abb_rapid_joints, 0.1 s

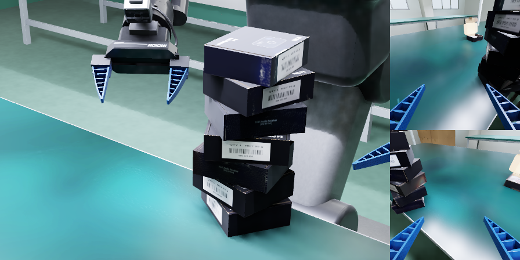R joints 52 -29 -3 -140 86 -30 11, 231 -169 106, 75 54 -38, 58 -81 0, 101. L joints 36 31 19 -115 -58 -55 4, 270 258 114, 73 -65 -22, -66 -75 0, 101. Camera 885 463 465, -72 -56 -42, -62 79 1
T_ROB_R: MoveAbsJ [52.5,-28.9,-2.7,-140.2,85.7,-30.3,11.2], vmax, fine, tool0;
T_ROB_R: g_MoveTo 101.0;
T_ROB_L: MoveAbsJ [35.7,30.5,18.8,-115.0,-57.7,-55.4,3.9], vmax, fine, tool0;
T_ROB_L: g_MoveTo 101.0;

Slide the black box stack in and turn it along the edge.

T_ROB_R: MoveAbsJ [51.3,-29.1,-0.5,-139.4,87.3,-30.6,10.8], vmax, fine, tool0;
T_ROB_L: MoveAbsJ [33.5,31.6,18.0,-113.1,-57.5,-57.0,4.7], vmax, fine, tool0;
